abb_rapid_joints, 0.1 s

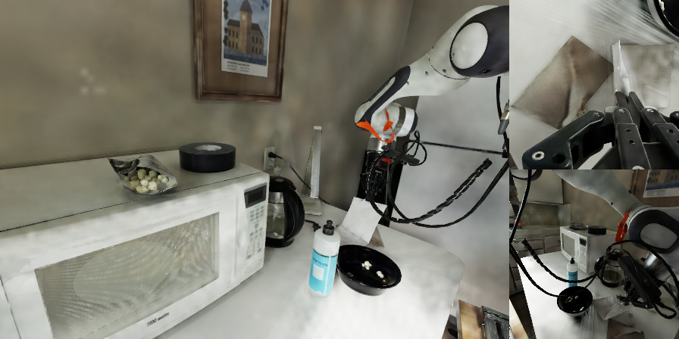R joints -37 30 -16 -97 19 109 -35, 405 -432 163, -5 33 -94, 46 85 27, 8. Camera 253 466 502, 58 -76 -30, -78 -62 4
MoveAbsJ [-36.9,30.1,-16.3,-97.3,19.1,109.2,-35.3], vmax, fine, tool0;
g_MoveTo 8.4;

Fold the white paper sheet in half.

MoveAbsJ [-20.4,22.2,-20.3,-110.6,1.2,122.4,-12.3], vmax, fine, tool0;
g_MoveTo 0.1;
